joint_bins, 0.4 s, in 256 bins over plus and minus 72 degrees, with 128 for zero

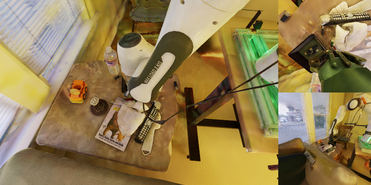R joints 24 57 -13 -111 38 162 11, 544 63 77, -2 0 -100, 50 87 -1, 9. Camera 496 383 721, 4 -45 -89, -100 -9 0

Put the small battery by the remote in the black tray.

111 136 128 137 127 127 119 0
